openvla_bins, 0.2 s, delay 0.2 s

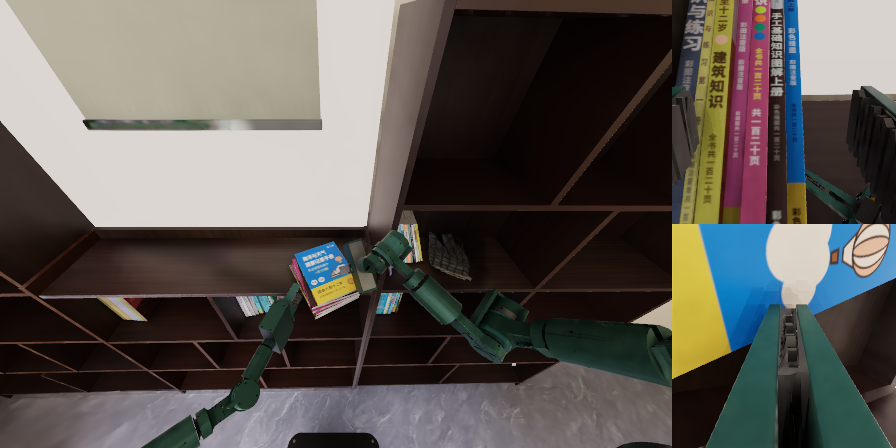R 56 151 809, -12 21 97, -29 -94 17, 0. L -132 231 763, 33 -62 71, 2 -75 -66, 60. Base. Camera 1117, 1 -75 -66

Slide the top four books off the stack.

130 128 128 127 128 128 0 128 128 128 128 128 128 185 128 128 128
